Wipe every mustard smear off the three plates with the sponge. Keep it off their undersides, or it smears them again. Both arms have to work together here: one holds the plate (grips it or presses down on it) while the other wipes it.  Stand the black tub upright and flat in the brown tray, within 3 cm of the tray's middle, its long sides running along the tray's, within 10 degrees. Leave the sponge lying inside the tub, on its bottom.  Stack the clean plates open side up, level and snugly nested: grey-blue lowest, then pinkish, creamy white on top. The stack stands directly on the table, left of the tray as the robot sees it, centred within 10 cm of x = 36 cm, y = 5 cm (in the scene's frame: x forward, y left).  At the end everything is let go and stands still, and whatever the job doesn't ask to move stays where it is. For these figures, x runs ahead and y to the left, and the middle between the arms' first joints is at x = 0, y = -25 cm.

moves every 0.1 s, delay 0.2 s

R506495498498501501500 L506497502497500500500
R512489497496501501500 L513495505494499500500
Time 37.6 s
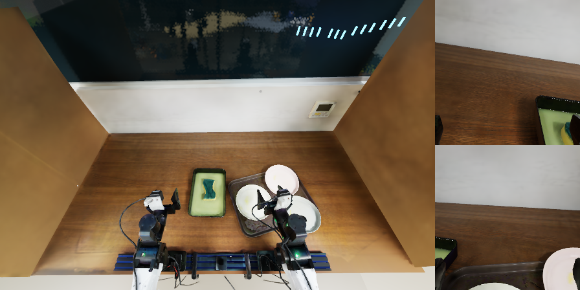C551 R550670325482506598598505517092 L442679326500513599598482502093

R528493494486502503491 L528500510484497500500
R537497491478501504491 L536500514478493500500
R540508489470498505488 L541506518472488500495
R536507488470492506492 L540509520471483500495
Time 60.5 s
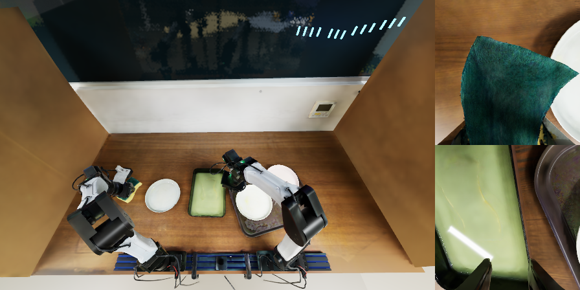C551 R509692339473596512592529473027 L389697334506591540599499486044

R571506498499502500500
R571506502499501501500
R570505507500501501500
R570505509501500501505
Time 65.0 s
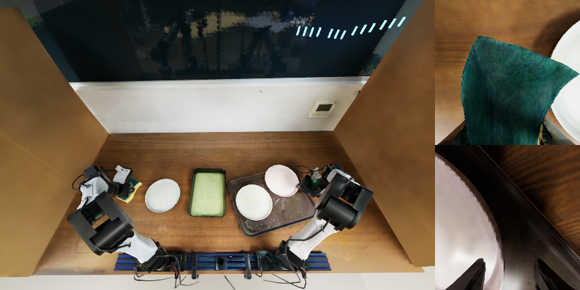C551 R605712346474593528577537448036 L389697334506591540599500486044

R497502497
R498501499
hold
hold
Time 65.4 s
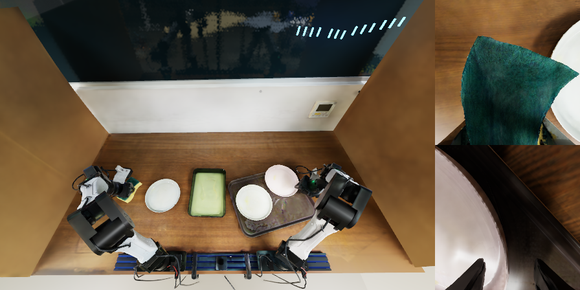C551 R604713345474593527577537447036 L389697334506591540599500486044

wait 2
R501500500500500500464
R500500500500500500464
R500499500500500500488
hold
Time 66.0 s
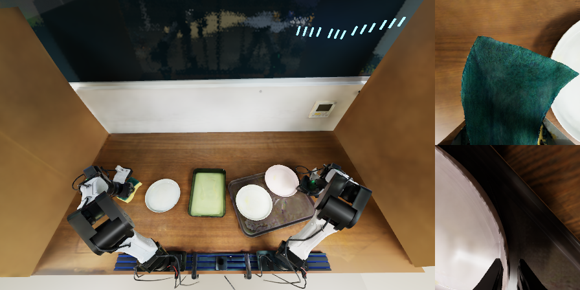C551 R604713345473593527576537447003 L389697334506591540599500486044

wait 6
R503485505502500498497
R506471510505500496497
R501454507504500497497
R497440504504500497497
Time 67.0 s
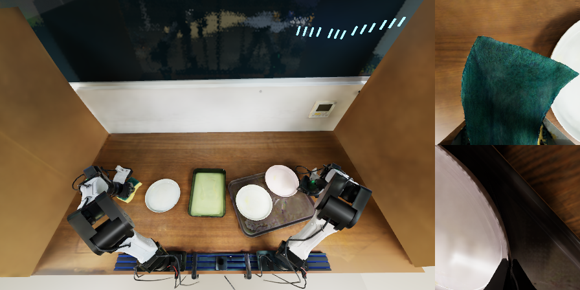C551 R603713345472593526576537447003 L389697334506591540599500486044

R480445500503498497497
R467457498503497497497
R447474496501495497497
R433487491499494498497
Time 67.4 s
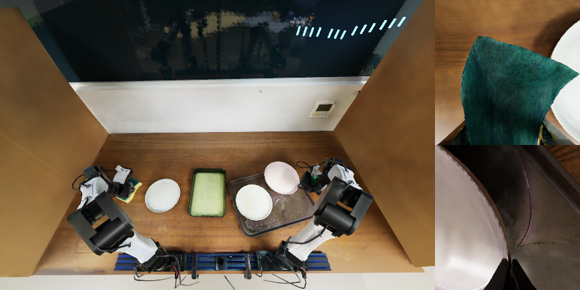C551 R596698344472593525578537450003 L389697334506591540599500486044

R427495490498494498497
R429496492499495497497
R431493498501496497497
R431491502502497497497
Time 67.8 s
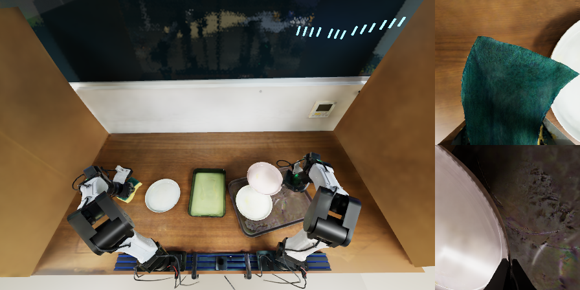C551 R573696342470593520583536458003 L389697334506591540599500486044

R430490505502498498497
R428490504501498498497
R427491502501498498497
R427490504502499498497
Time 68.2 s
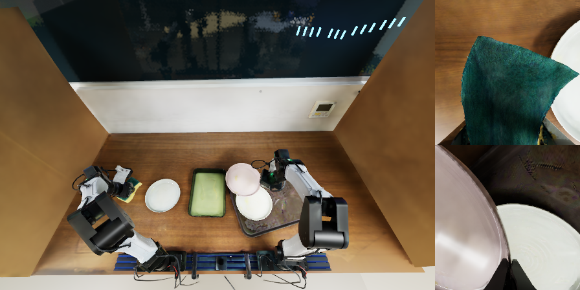C551 R543695342469594515589534470003 L389697334506591540599500486044

R426492506502499498497
R426495505501499498497
R425496505501498498497
R425495505501498498497
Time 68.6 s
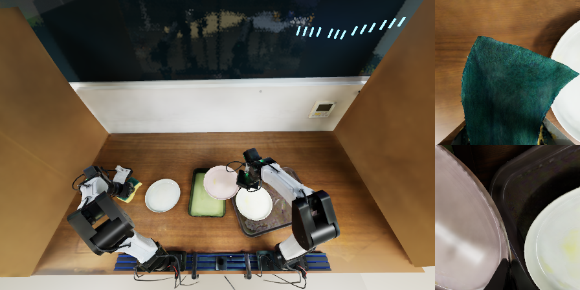C551 R516694340469594511592533479003 L389697334506591540599500486044

R424495505502498498497
R424496503501497498497
R424497502501497498497
R424497503502496499497
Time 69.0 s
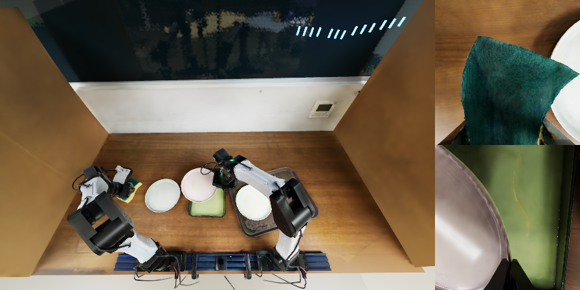C551 R488694339469595507594531487003 L389697334506591540599500486044

R424497503502496499497
R423496502502495499497
R434508501501496498497
R444519500501496498497
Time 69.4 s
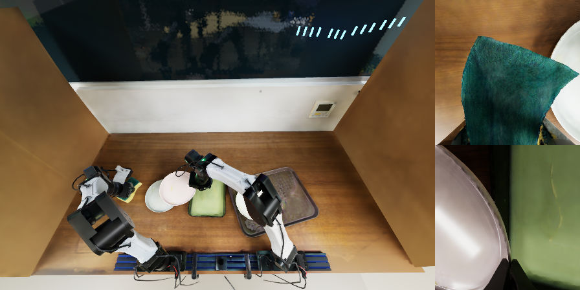C551 R462695338471596501596529495003 L389697334506591540599500486044

R467536500501499496497
R483546502501500496497
R494539505502502498497 L513502497499500499490
R499531506502502499497 L525505495
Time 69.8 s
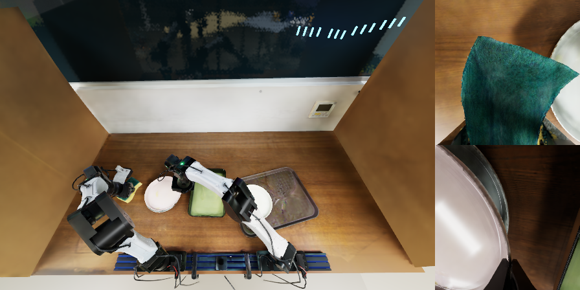C551 R447705336474597498597526499003 L389697334506591540599500486044

R500518506503502499497 L546505498
R497508508503501500497 L560504502
R499506507503501500497 L569504504
R499506506 L569504503498496499490
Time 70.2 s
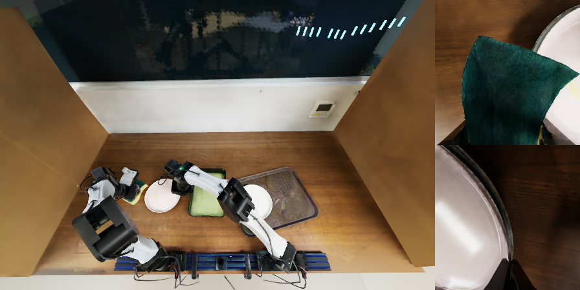C551 R445710337472596499596528499003 L402699333507591540599500483044

R500505506 L558515501496494498490
R502505504 L546526499496492499490
R502505505 L525541496495491499490
R502504504 L512549492494492499490
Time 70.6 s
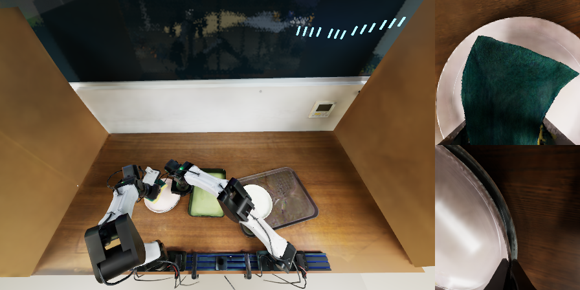C551 R445711337471596500596529499003 L425702334508591541598500480044

R502504503 L501543495494494499490
R502504502 L500536495494496499490
R501503501 L498518504498498500490
L497508509500498501490
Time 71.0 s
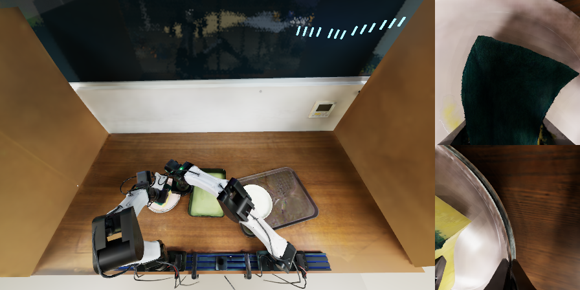C551 R445712338472596502596528499003 L428714334507592540599499485044

L497505507
L498505504
L498505503
L499505502
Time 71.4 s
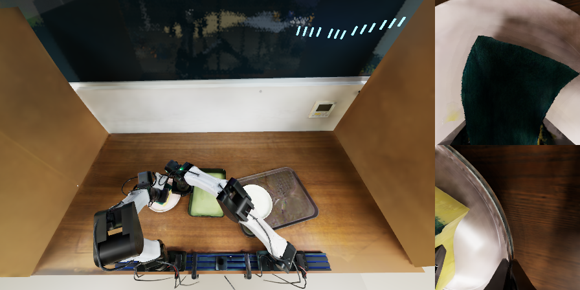C551 R445712338473596502596527499003 L427715335506591541599500486044

L498505502
L498505502
L498504502
L499503502
L499502502
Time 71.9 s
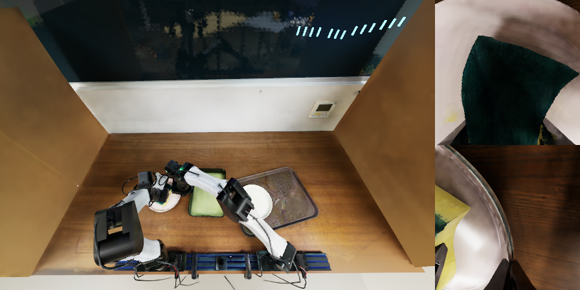C551 R445712338473596502596527499003 L427715335506591541599500486044

L499502502
L498502502
L499502501
L491502504501501500490
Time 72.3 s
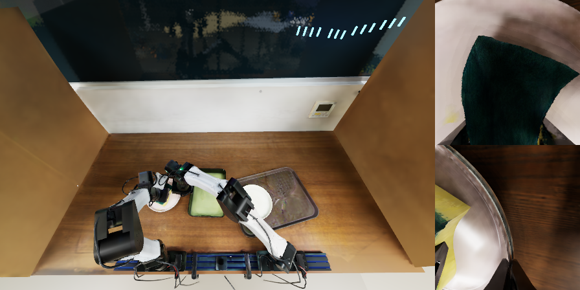C551 R445712338473596502596527498003 L427715336506591541599500486044

R500499500 L484502508502503500490
L480502508502505500490
L478503505501506501490
R500500498 L482503498500506503490
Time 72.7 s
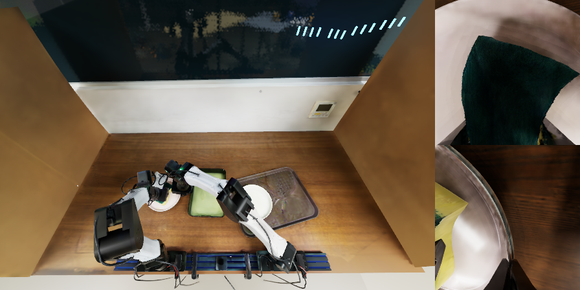C551 R445712339473596503596528497003 L426715338510590542599497484044

R500500498 L488504491498506504490
R500500498 L504505485498506504490
L517505481498506503490
L522505482497506502490
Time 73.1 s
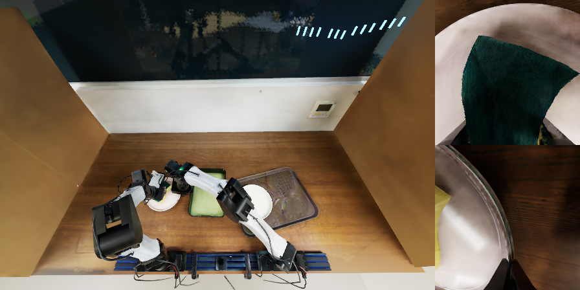C551 R445712339472596503596528498003 L423715339511589544598498480044

L522505486497507500490
L517505492496506499490
L514505495496506498490
L507504499496507498490
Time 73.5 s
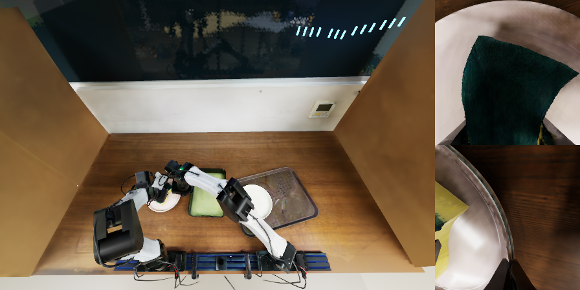C551 R445712338472596502596528500003 L426715337509590543597503475044

L500504504496507498490
L488503508496508499490
L477503510497509499490
L478503504498509500490
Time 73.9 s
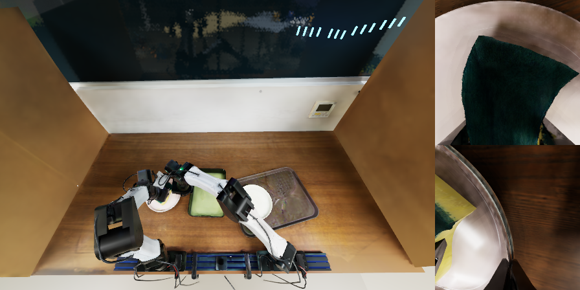C551 R445712338473596502596528499003 L427715338511591540596501472044

L483505495498508502490
L495505485498507503490
L504505479497506503490
L514505476496506502490
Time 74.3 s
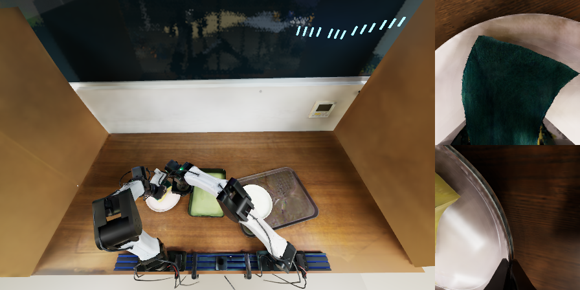C551 R445712339472596502596528499003 L423715341516591539593499463044

L521505474496506501490
R500500502 L520505481497507501490
R500499502 L518505488497507500490
R500499502 L511506493497507499490
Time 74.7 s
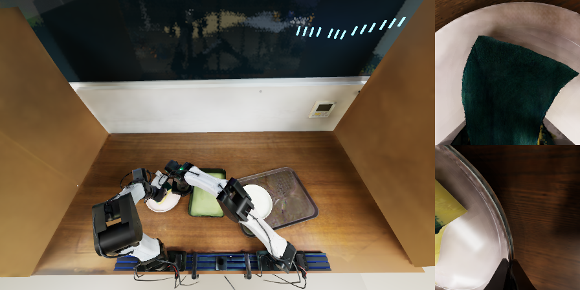C551 R445712338472596501596528499003 L426715337515591538592502460044

R500500502 L507505496497507499490
R500500502 L502505496497508498490
R500500502 L497503497498509498490
L495489503501507499490
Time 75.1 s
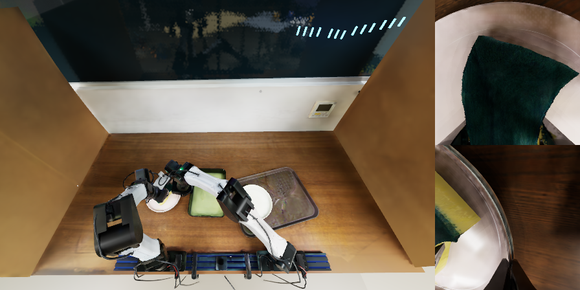C551 R445712338472596501596528499003 L427715337516592537590502456044

L494476508504506501490
L492459507503503501490
L490444505503502501490
L471445507506496502490
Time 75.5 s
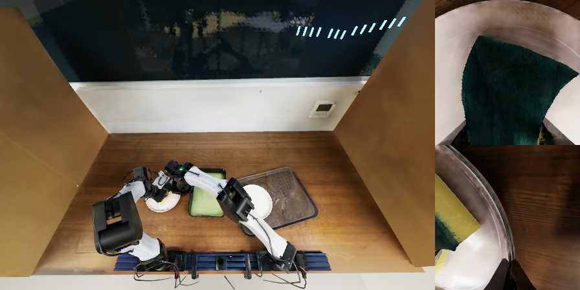C551 R445712338472596502596528499003 L426712336519593531588498452044

L455455507507492502490
R501500500500500499526 L440472500504486501490
R501500500500500499526 L433483497503483500490
R501500500500500499516 L432490496503483499490
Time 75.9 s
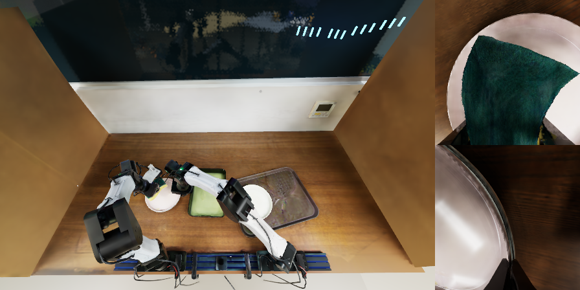C551 R445712338472596502596528499007 L416700337514593535592501460044

L435492495502483499490
L455493494502488498490
L472495494502492498490
L489496496502497498490
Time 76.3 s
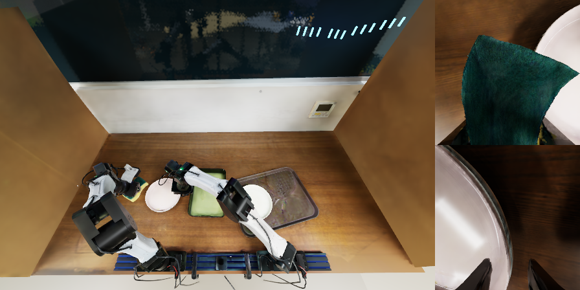C551 R445712338473596502596527499027 L391698335505593537599502483044

R499499501 L496495499
L499494501
L499494502
L499494502
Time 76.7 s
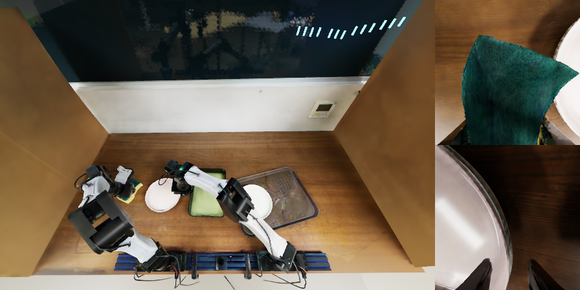C551 R445712338472596502596528499027 L389698334504593537599501487044

L499494502
L500496502
L501498501
hold
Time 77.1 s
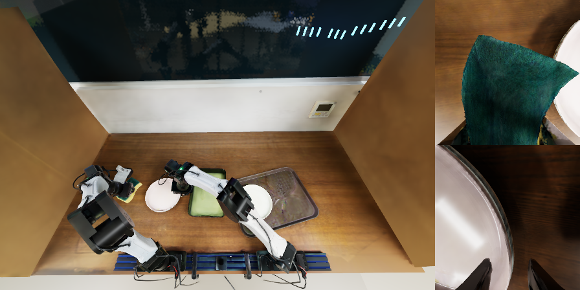C551 R445711338472596502596528499027 L389697334505592538599500487044

hold
hold
hold
R497484502501500502500
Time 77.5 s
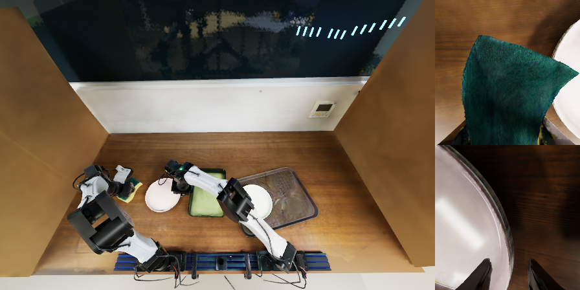C551 R445711338472596502596528499027 L389697334506592539599500486044

R494467504502500503500
R498458502502500503500
R504457500501500502500
R531470495499500499500
R549473495500500500500
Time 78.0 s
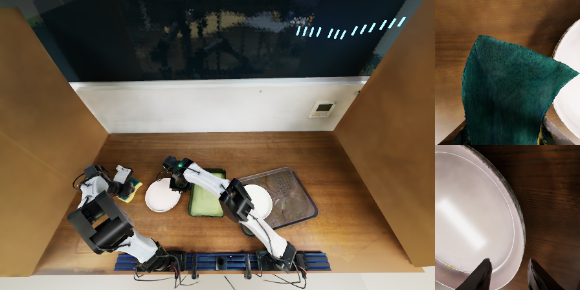C551 R446704338474596501596526498027 L389697334506592539599500486044

R569473496
R578472500502500503500
R581475499501499504500
R580479496501498504500
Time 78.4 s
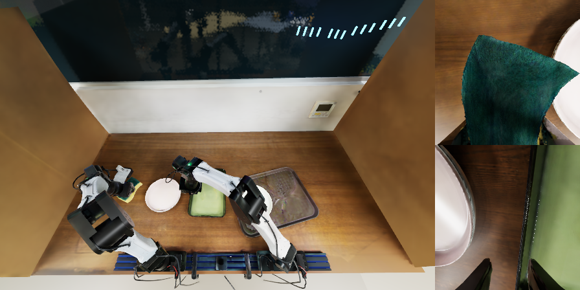C551 R465700335477597500597523497027 L389697334506592539599500486044

R578483493501498504500
R577485492501497504500
R576488492501497504500
R575491492501496504500
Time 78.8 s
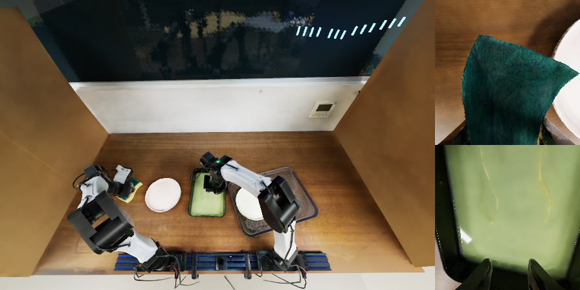C551 R493695333477597500597523495027 L389697334506592539599500486044

R576494491501495504500
R576497490500495503500
R575500489500494503505
R573502488501494504505
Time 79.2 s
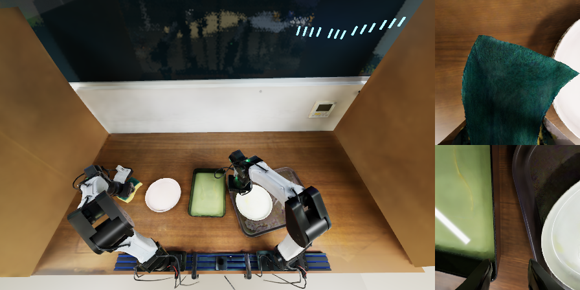C551 R520693332476597501597524493027 L389697334506592539599500486044

R573501492503493504505
R572498497504493504500
R570498501505492503500
R568498501505491503500
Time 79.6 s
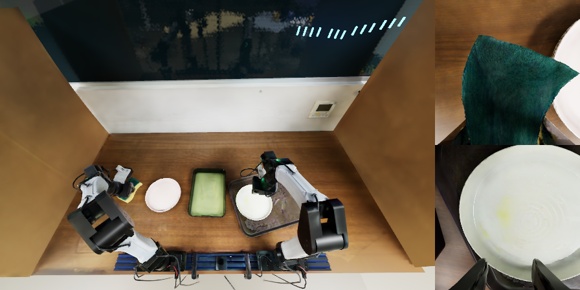C551 R548694331476597501597524491033 L389697334506592539599500486044

R550500497504491503500
R534503494503491503500
R514503493502492503500
R505502496501495502500
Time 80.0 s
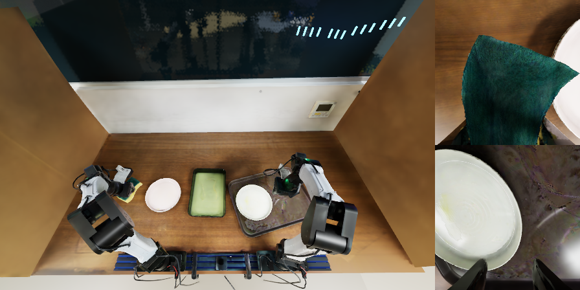C551 R566694329476597502597525494033 L389697334506592539599500486044

R499501497501497502500
R499501497
R499501497
R499501497
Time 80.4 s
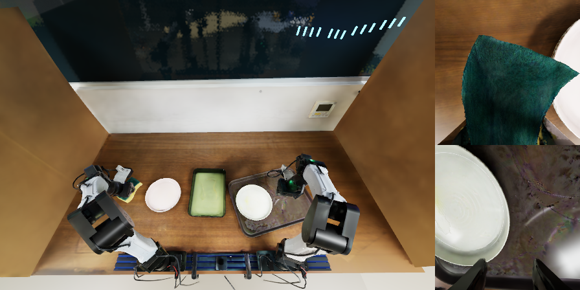C551 R569694328475597502597525500033 L389697334506592539599500486044

R498501497
R497501497
R497501497
R498501498
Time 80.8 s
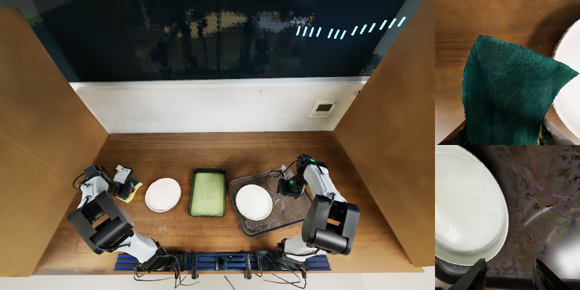C551 R569694328475597502597525500033 L389697334506592539599500486044

hold
hold
hold
hold
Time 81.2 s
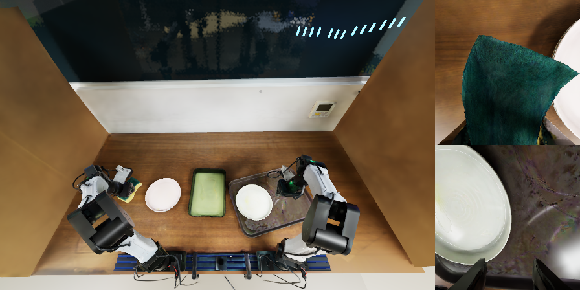C551 R569695327473596502596527499033 L389697334506592539599500486044

hold
R498508495498500501500
R495518490495500502500
R492529492496500502500
R490537497497500502500
R488538498497500503500
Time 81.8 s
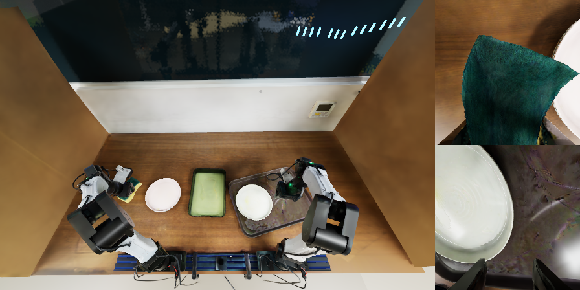C551 R568699325472596501596528499033 L389697334506592539599500486044

R487536496496500503500
R487528497497500502500
R488523498497500501500
R492513505499500500500
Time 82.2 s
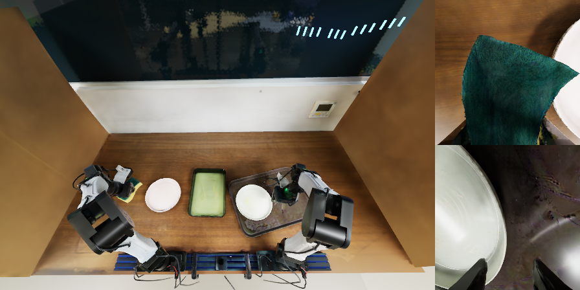C551 R566710325471596501596529499033 L389697334506592539599500486044

R495506510501500500500
R496503509
R496503506
R496503505
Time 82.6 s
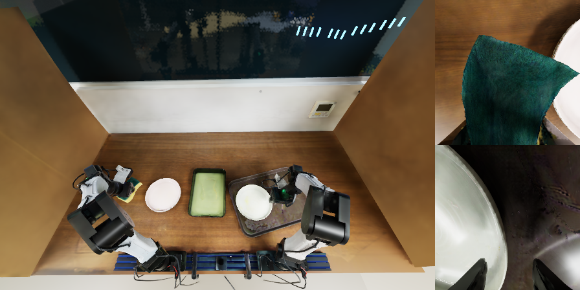C551 R565712327471596503596529499033 L389697334506592539599500486044

R496503505
R496503504
R496503504
R498502504
R499500504
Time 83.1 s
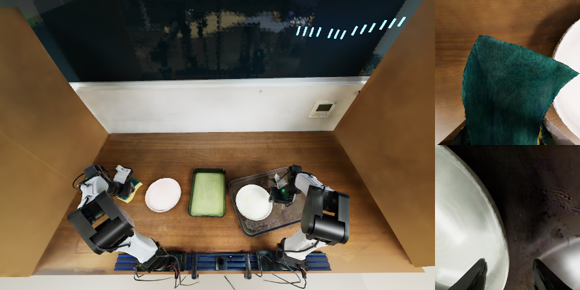C551 R564713327471596502596529499033 L389697334506592539599500486044

R500499505
R500498504
R500499502
hold
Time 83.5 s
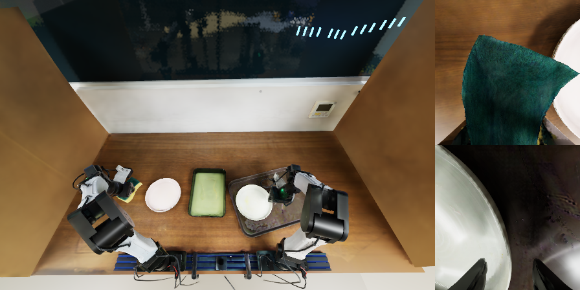C551 R564713328471596502596529499033 L389697334506592539599500486044

hold
hold
R500500500500500500466
R500500500500500500466
R500500500500500500489
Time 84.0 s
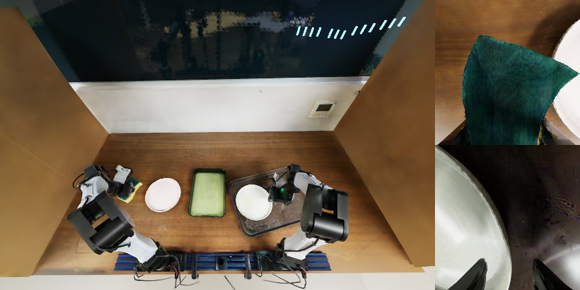C551 R564713328471596502596529499011 L389697334506592539599500486044

hold
hold
hold
hold
